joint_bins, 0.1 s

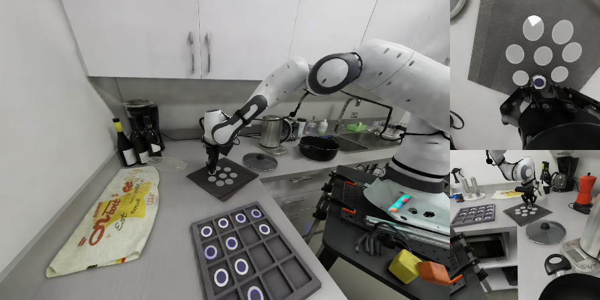R joints 6 64 7 -73 -9 136 -1, 722 136 21, 0 1 -100, -26 96 0, 35. Camera 299 654 498, 49 -74 -46, -83 -56 2

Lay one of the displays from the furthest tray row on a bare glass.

128 128 128 128 128 128 128 0
